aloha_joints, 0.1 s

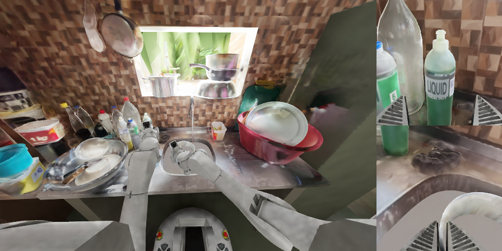R joints -50 -8 -49 -103 30 -56 -34, 456 134 117, 76 30 -57, 48 -85 20, 11. L joints 76 -7 7 -135 0 54 29, 486 294 295, 89 36 -28, 38 -93 1, 93. Base. Camera -118 27 679, 86 0 -50, 0 -100 0
[1.326, -0.126, 0.119, -2.357, -0.007, 0.938, 0.514, 0.78, -0.879, -0.133, -0.861, -1.802, 0.532, -0.982, -0.600, 0.09, 0.000, 0.000, 0.000]

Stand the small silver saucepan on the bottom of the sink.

[1.326, -0.126, 0.119, -2.358, -0.006, 0.938, 0.513, 0.78, -0.893, -0.148, -0.904, -1.689, 0.496, -0.849, -0.564, 0.00, 0.000, 0.000, 0.000]
